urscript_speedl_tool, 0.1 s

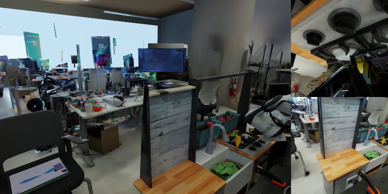R 769 550 1063, 5 75 66, -100 5 2, 14. Camera 636, 0 25 97, 100 0 0

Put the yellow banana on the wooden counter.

speedl(in_tool([0.009, -0.004, -0.029, 0.00, 0.00, 0.00]), a=5)
rq_move(255)
